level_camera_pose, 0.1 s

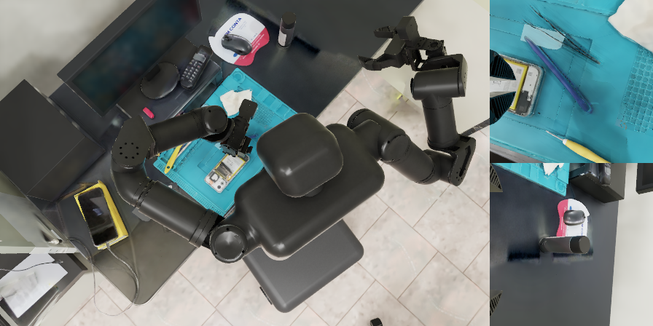R 362 1198 611, -68 59 43, 54 2 84, 94. L -25 1385 320, 0 100 -1, 92 -1 -38, 12. Camera 1445, 0 98 20, 100 0 0
R591799403432559543554502584094 L494846330500600499592499462012

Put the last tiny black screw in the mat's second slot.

L502847332500600500583500444013
